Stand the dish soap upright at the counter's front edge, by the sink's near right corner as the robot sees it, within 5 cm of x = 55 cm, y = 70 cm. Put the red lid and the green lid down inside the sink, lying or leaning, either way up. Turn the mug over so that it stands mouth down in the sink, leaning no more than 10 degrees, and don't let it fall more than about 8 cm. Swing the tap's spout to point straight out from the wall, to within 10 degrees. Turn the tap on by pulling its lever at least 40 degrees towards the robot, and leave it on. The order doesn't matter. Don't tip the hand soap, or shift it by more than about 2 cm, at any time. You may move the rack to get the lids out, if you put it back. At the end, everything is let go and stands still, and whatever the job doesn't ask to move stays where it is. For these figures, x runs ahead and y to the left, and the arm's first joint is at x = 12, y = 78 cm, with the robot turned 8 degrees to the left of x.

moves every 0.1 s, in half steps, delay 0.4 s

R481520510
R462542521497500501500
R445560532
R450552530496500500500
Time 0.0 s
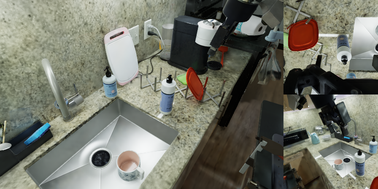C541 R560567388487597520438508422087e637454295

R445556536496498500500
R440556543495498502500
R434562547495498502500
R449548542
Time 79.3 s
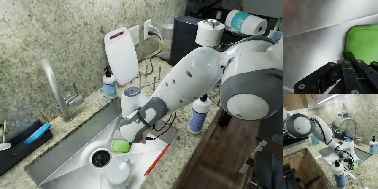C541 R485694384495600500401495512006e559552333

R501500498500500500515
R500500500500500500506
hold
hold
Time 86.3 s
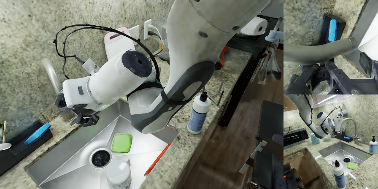C541 R438607350430569518567572482050e558499313

R516492519501506503500
R513492516
R512490513
R512490513503502503500
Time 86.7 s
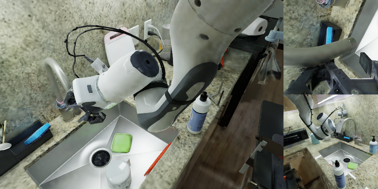C541 R442608354431569521566572480050e558499312

R511490515
R509490514502502505500
R505490509
R499490502
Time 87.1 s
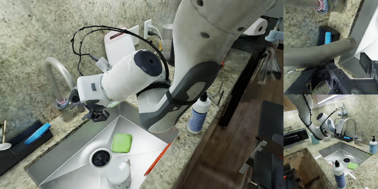C541 R445609357432570523566572478050e559498312

R497490497
R493490495
R493490495
R493490495
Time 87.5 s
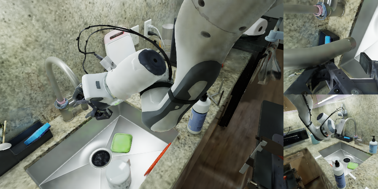C541 R447609359432569524565572476050e559498312

R494492493
R496496494
R497498497
hold
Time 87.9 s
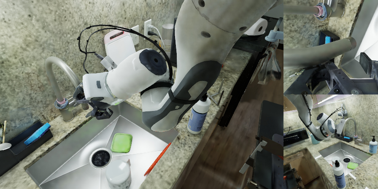C541 R447608359432569524565573476050e559498312

hold
hold
hold
hold
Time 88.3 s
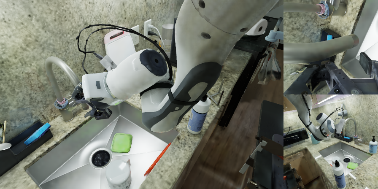C541 R446607358431568524564573478050e559497311

hold
R523502481495504490500
R547502463493508480500
R558502452490510477500
R573498462488514470500
R584496477485518466500
R583498518483518466500
R579496550484514470500
R569496576486512475500
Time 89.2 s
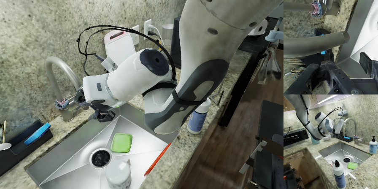C541 R451609355435572524568569475050e561494310

R555496595489510479500
R542502596493508480500
R528502582494504483500
R500502584496504488500
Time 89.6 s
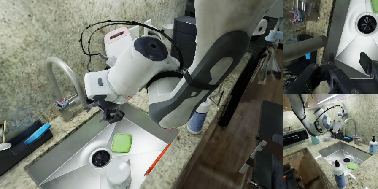C541 R461610356449583523575556465050e568486316

R479502586498504493500
R468506576
R446512571502504505500
R430518569503504510500
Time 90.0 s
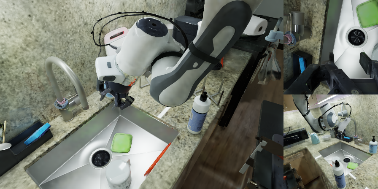C541 R469610370457588521578547460050e575484328

R419518569506504513500
R409516574507502516500
R404516576510502519500
R398514578511502521500
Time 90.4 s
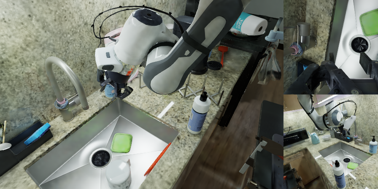C541 R466608380458588522578548460050e576487334

R418516562508502518500
R417516560510502519500
R411514562510502519500
R402510569513502522500
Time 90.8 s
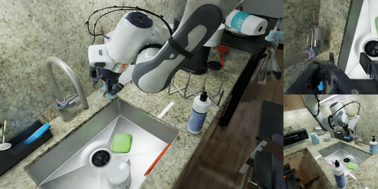C541 R456609388452584525575554461050e573495337

R420510557511502517500
R417516558511500517500
R419520559509500516500
R417520558508502518500
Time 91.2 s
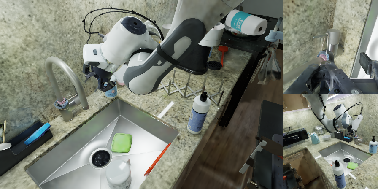C541 R447609395446579528570561463050e569504339

R428520551507502516500
R439528545504502512500
R450530540503504508500
R458530537502504505500
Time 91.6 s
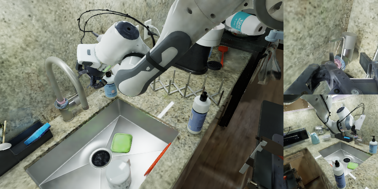C541 R437609402440574531566567466050e565515341

R466528536
R471526531
R476524529
R478524528
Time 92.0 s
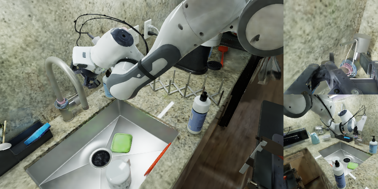C541 R430612405436570533562572468050e563527342

R481522527
R483522526
R489518522
R495516519
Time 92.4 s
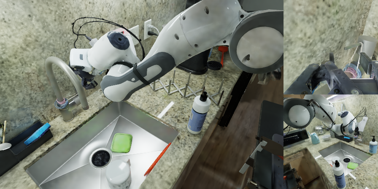C541 R426614408436569533562572469050e562536341

R499514514
R499512513
R500510511
R501510509
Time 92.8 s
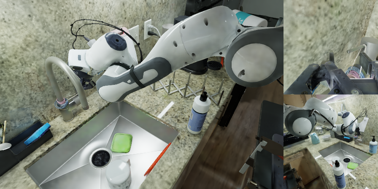C541 R424616409435569533561573469050e562544340

R500504511
R498496510
R498490510
R497490507
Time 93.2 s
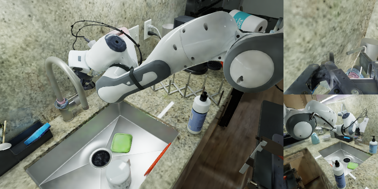C541 R424617410436569534561572468050e562547339

R499492504
R500496500
hold
hold
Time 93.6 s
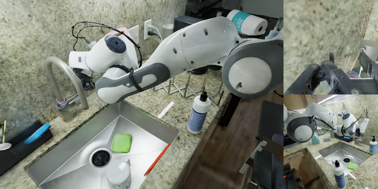C541 R424618411436569534561572467050e562550338

hold
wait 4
Re492486493
Re483482478
R498494499
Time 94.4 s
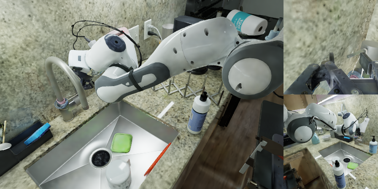C541 R423617411436569534561573468050e562550338

R497490497
R498490499
R504496506
R504500506
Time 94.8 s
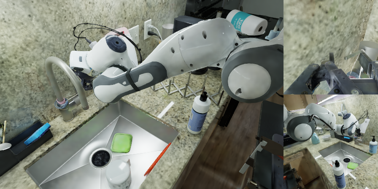C541 R424618411436569534561572466050e561550337

hold
R497502497
R496500494
R496500494
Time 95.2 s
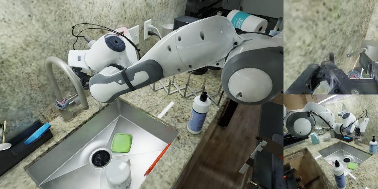C541 R424617411436569534561572467050e560548336

R497500497
hold
hold
hold
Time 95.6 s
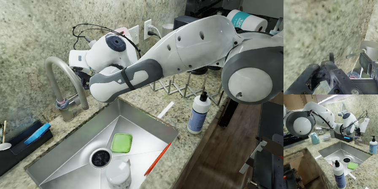C541 R424617411436569534561572467050e560547336

hold
R499518502
R498538499
R503548499
R506554496
R507552492
R507544492e511550489
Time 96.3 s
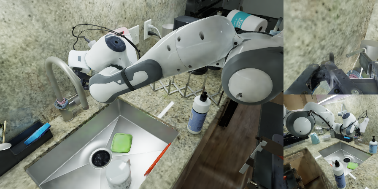C541 R424618411436569534561572468050e560548336

R504526495e505528493
R506522496e503512497
R507522494e501496503
R509522495
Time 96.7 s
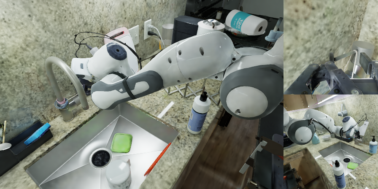C541 R424625410436569534561572467050e561556334

R512522492
R514522491
R517522489
R520524486
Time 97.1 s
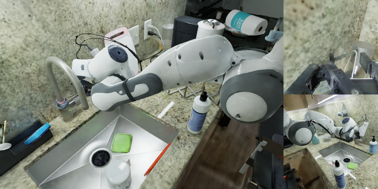C541 R424625410435568535560573468050e561557334

R525524486498500495500
R527524485498500495500
R531526482495500491500
R534526479492500486500
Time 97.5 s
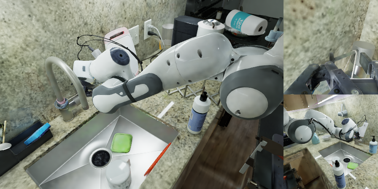C541 R425625410434566535558575469050e561555334

R537528478489500483500
R539530477488500480500
R542534476486500480500
R543538474485502477500
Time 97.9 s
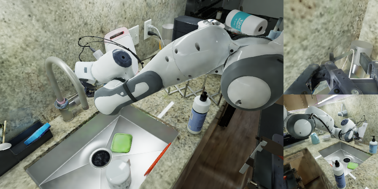C541 R426625409434566536558575469050e560549335

R545542473486502475500
R543540472486502475500
R538536474485502477500
R533528476486502480500
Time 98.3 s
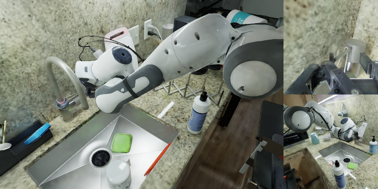C541 R429626407437570534562572468050e559542336

R528522479489502483500
R524520482489502483500
R523522481489502483500
R522522483489502483500
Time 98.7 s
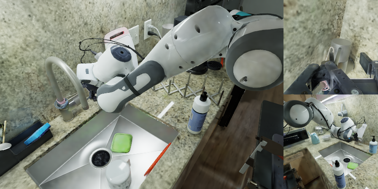C541 R433630404443576530568565465050e559538336

R517516485492502486500
R513512488494502489500
R511510489495502491500
R510508491497502492500
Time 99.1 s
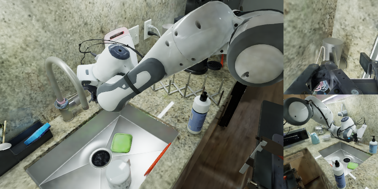C541 R436633403447580528571560463050e559536336

R510508491496502494500
R510508491496502494500
R507506492496502494500
R505504493
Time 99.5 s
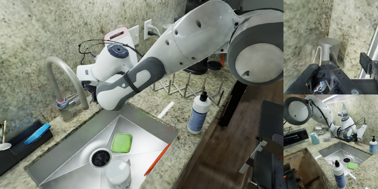C541 R436634402449582527573558463050e559535336

hold
hold
hold
hold
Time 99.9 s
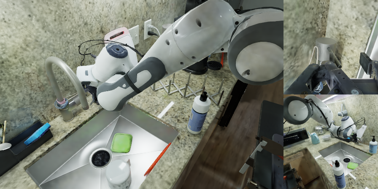C541 R437635401451583526574555461050e559535336

hold
R526490493500500500536
R554484487500500500536
R551482490501500503534
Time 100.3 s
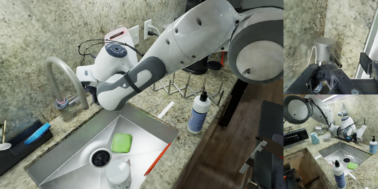C541 R438635401452584526574555461050e559534336

R567476483501500503524
R579472475501500503516
R570474474501500503506
R578474466
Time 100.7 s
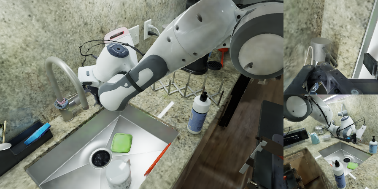C541 R441635400453584525574554460066e559530336

R582472461
R577474462
R583474459
R583474459
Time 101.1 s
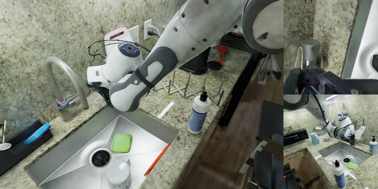C541 R450633397453585525574553460086e562519337

R579474462
R560474474
R550474481
R541476488
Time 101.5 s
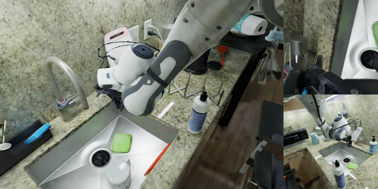C541 R461632391453585525575553460086e564509336

R536478490504500506500
R530480495504500506500
R522480498504500506500
R516480502504502506500
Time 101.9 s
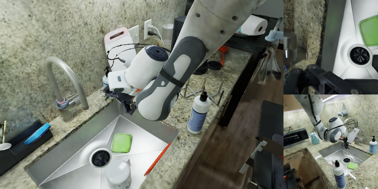C541 R471631385454585524575552460086e567501335

R511480504504502506500
R508480507504502506500
R506480507504502506500
R503480510506502507500
